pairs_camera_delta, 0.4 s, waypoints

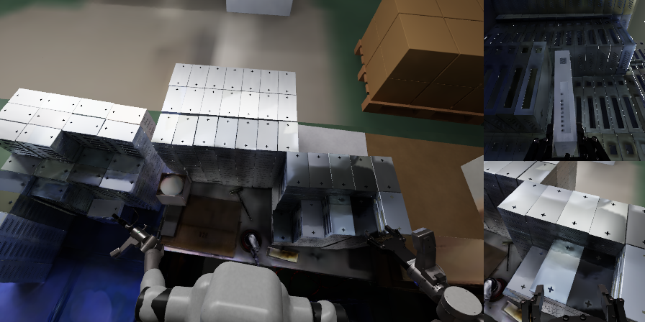R 455 239 773, -24 -43 87, 96 -26 14, 70. L -657 293 1214, -83 -46 31, -5 -49 -87, 28. Camera 1359, 2 -46 -89

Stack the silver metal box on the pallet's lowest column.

L: position x=-7 y=-1 z=+18 rotation rx=-0.1 ry=+0.3 rz=-0.2 grip=+14
